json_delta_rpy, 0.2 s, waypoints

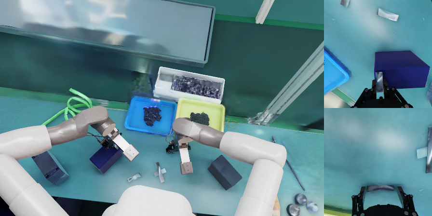R 389 -75 18, 0 0 -100, -24 97 0, 69. L 357 202 122, 0 0 -100, -80 60 0, 13. Camera 19 -13 1245, 42 3 -91, 10 -99 2

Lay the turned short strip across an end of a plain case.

{"right": {"position": {"x": -1.2, "y": -1.1, "z": -4.0}, "rotation": {"roll": -0.2, "pitch": 0.0, "yaw": 0.0}}, "left": {"position": {"x": 1.1, "y": 1.0, "z": -3.1}, "rotation": {"roll": 0.2, "pitch": 0.0, "yaw": 0.1}, "grip": 0.14}}
